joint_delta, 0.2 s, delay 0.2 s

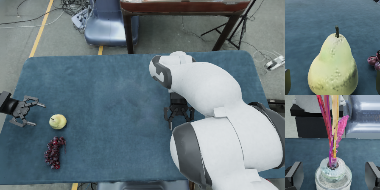R joints 16 44 -11 -94 9 70 133, 395 -183 115, -92 -3 -40, -4 100 1, 64. L joints 35 55 12 -79 -39 69 114, 450 483 87, -21 -91 -37, -98 22 2, 85. Camera 226 -27 851, 40 1 -91, 2 -100 -1

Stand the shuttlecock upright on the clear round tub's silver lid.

R501495500495497502505501 L500500500500500500500501
